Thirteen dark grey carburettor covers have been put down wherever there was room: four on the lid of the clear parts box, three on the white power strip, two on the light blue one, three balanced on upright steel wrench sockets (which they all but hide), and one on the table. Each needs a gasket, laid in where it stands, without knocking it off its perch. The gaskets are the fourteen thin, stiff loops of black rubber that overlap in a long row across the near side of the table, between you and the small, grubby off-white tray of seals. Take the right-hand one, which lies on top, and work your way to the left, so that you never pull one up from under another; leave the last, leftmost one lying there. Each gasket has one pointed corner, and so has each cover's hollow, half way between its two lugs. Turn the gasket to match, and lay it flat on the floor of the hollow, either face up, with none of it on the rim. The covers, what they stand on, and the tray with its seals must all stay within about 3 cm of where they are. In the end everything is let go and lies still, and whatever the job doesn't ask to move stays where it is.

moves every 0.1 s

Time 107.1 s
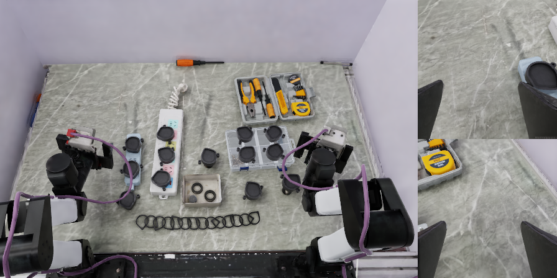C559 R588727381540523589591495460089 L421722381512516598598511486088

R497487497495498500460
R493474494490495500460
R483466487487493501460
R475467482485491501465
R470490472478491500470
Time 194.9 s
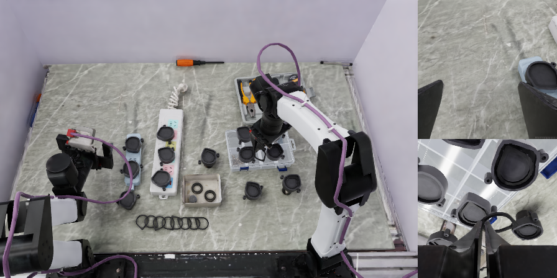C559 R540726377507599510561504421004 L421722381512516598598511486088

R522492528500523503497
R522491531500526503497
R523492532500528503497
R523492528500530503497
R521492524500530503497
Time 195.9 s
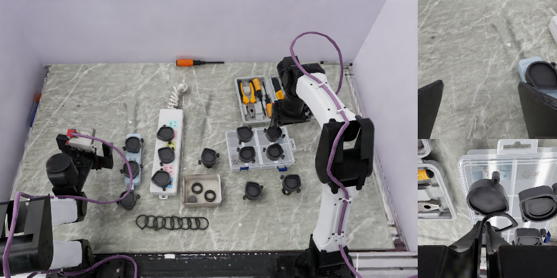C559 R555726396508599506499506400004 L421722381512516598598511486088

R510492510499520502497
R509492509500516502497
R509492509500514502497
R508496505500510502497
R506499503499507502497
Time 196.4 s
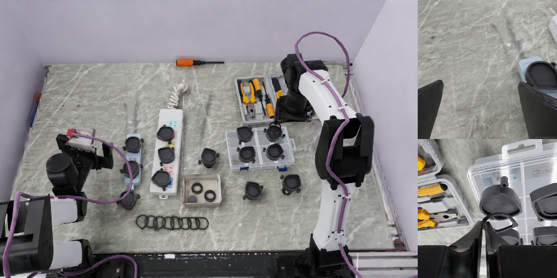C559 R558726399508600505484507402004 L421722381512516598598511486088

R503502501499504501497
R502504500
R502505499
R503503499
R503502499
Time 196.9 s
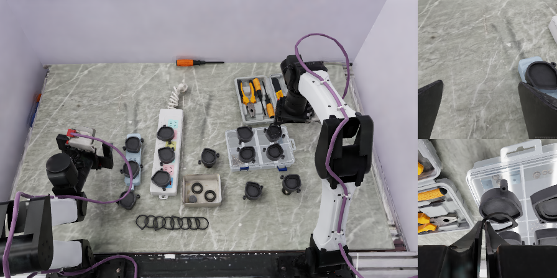C559 R558727399508600504482506402004 L421722381512516598598511486088

R503501499
R503501499
R503501499
R502500499
hold
hold
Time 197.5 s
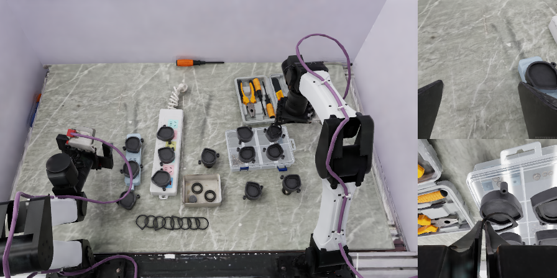C559 R559728399508600504481506402004 L421722381512516598598511486088

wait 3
R499503499
R499506499498500501497
R499509499497500501497
R499509500
R499505500
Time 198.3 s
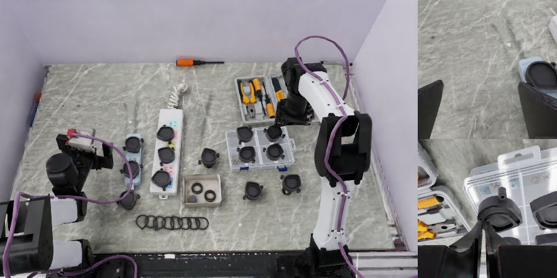C559 R559730399508600501480503402003 L421722381512516598598511486088

hold
R499497501
R499497501
R499497501
R499497501
R499497501
R500497501
R500497501
R500497501
R500497501
R500497501
R500498501
R500498502
R500498501
R500498501
R500498501
R500498501
R500498501
R500498501
R500498501
R500498501
R500498501
R500498501
R500498501
R499501500499500500497
R499505499
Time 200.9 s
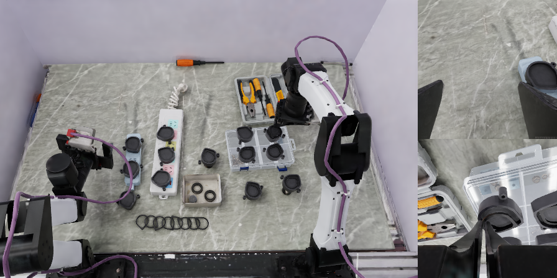C559 R559730399507600501480503402003 L421722381512516598598511486088

R499506499
R499507498
R499507497
R499507497
R499507497
R499507497
R499507497
R500507497
R500507497
R500507497
R500506498
R500505499
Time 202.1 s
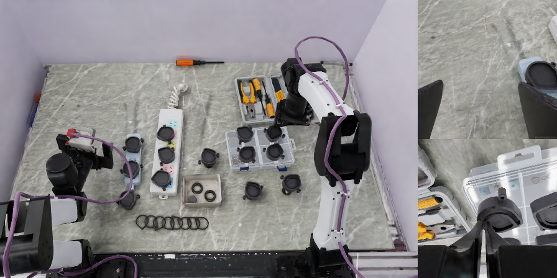C559 R559731399507600501480502402003 L421722381512516598598511486088

R500504500
R500503500
R500502499
hold
hold
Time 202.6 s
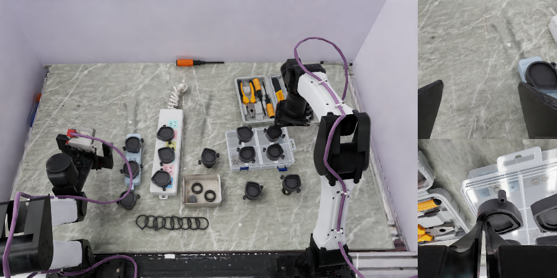C559 R559732399507600500480502402003 L421722381512516598598511486088

hold
R500500500499500500514
R500500500499500500507
R500499500499500500505
hold
hold
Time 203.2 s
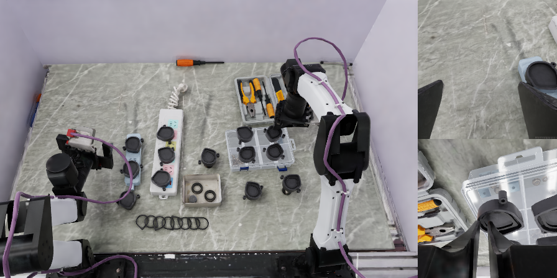C559 R559732399507600500480502402010 L421722381512516598598511486088

R500498501
hold
R500487501501500500500
R500476501502500500500
R494474494502494500500
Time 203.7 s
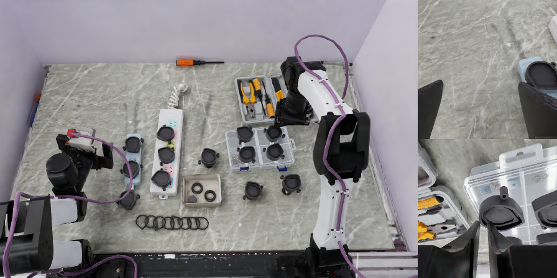C559 R558730400507600500480502402010 L421722381512516598598511486088

R487476485502488499500
R480481472501482499500
R471481464502477499500
R471481465503478499500
R470482467504477499500
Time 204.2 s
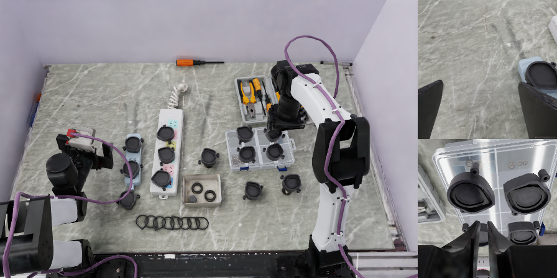C559 R552727391508600498496499400010 L421722381512516598598511486088

R471486468505477499500
R475490470504479499500
R473490470505478500500
R472489471506477500500
R474490473506479500500
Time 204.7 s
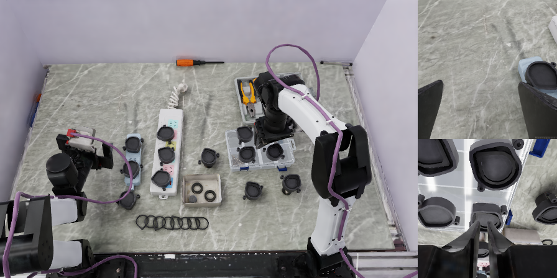C559 R541726379508600499520497402010 L421722381512516598598511486088

R472490471506478500500
R471491471506478500500
R475492472505479500500
R474492471505479500500
R473492470505478500500
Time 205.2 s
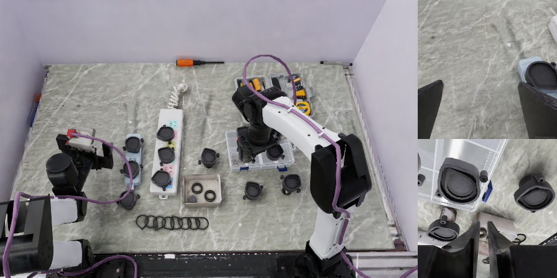C559 R529725366508600501546497411010 L421722381512516598598511486088

R476493472505480500500
R474493470505479500500
R474493470506478500500
R476493472506480501500
R475493470506479501500
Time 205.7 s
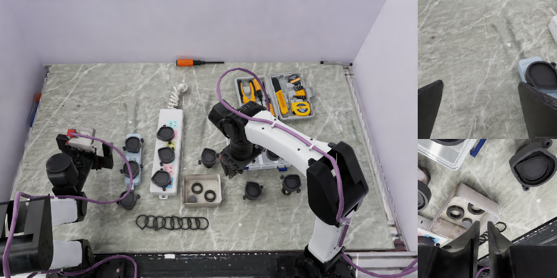C559 R518725355508600503565497424010 L421722381512516598598511486088

R475493470506479501500
R477494473505480501500
R475494471505478500500
R475495471505477500500
R479495477505480501500
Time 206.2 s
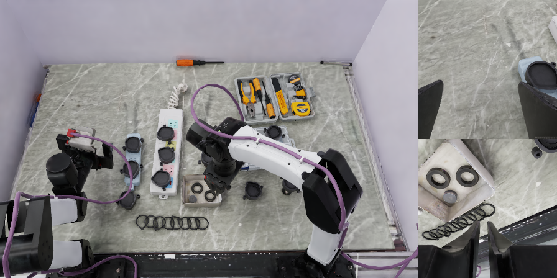C559 R507725341507600505583497444010 L421722381512516598598511486088

R477497477505478501500
R475500478505476501500
R473506478505472501500
R471512479505470501500
R476518485505470501500
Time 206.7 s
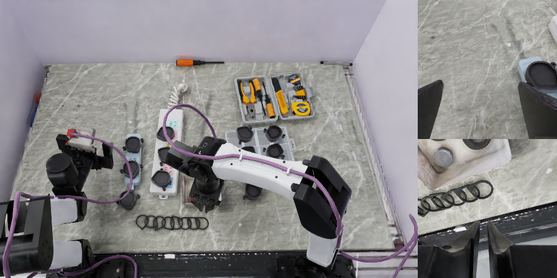C559 R498728330506600506595496470010 L421722381512516598598511486088

R479520491505469502500
R482521496505469502500
R486522498504469502500
R491518499504476501500
R495517499504479501500
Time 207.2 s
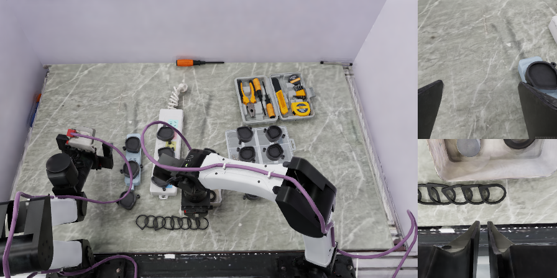C559 R493734327503600508600497501010 L421722381512516598598511486088

R497516499503482501500
R497516499503484501500
R497516499503488501500
R497515499503491501500
R498514499503493501500
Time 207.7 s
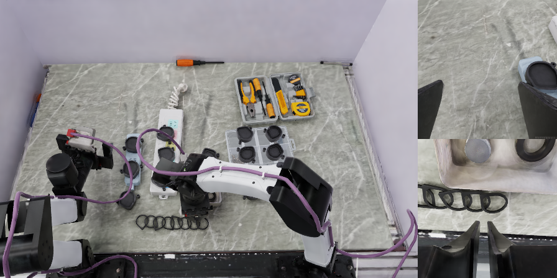C559 R493738327502600508599497512010 L421722381512516598598511486088

R498513499503495501500
R498513499503496501500
R498510499503496501500
R498507499503496501500
R498505499502496501500
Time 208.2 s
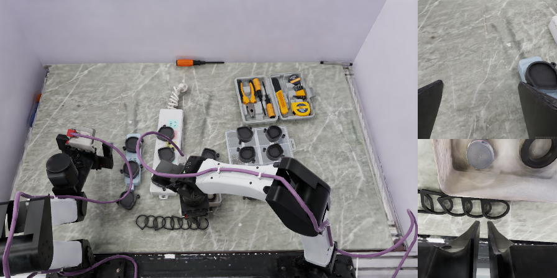C559 R492741327501600509599498514010 L421722381512516598598511486088

R499505498502497501500
R500505498502497500500
R499505498502497501500
R500503499502497500500
R499502500502498500500
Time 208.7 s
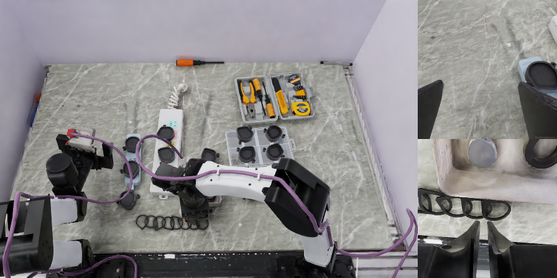C559 R492742326501600509599498516010 L421722381512516598598511486088

R499500502
R500499502
R501499502
hold
hold
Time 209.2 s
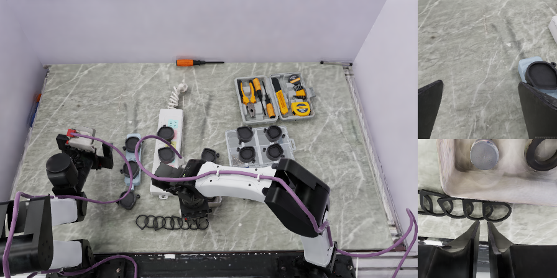C559 R492742327500599511599498517010 L421722381512516598598511486088

hold
hold
R500503500500500500506
R500506500500500500506
R500509499500500500505
R500511499
